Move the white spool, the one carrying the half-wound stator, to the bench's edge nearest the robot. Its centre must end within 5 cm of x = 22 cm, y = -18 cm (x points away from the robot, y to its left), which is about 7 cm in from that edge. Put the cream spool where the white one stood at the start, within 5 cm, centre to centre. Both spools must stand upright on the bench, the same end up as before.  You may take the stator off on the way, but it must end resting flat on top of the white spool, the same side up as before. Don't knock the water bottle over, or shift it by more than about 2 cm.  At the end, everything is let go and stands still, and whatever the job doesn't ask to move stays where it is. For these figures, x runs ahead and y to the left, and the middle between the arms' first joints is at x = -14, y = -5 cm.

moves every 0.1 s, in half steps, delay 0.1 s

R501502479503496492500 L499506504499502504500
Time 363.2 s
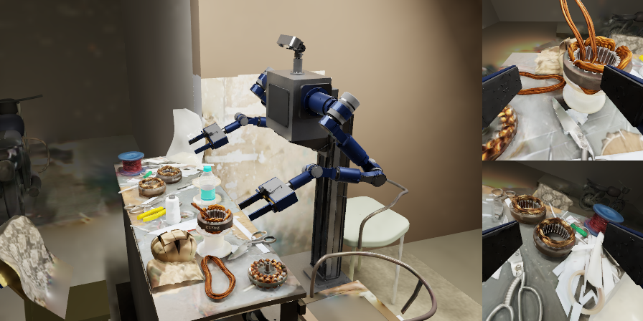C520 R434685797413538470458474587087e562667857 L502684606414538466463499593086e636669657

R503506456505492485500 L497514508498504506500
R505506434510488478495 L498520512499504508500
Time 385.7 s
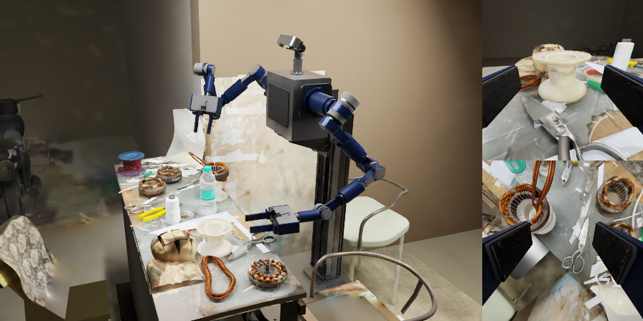C520 R450655763484593466409500542064e462643825 L505704621402505483482500598087e637666667

done
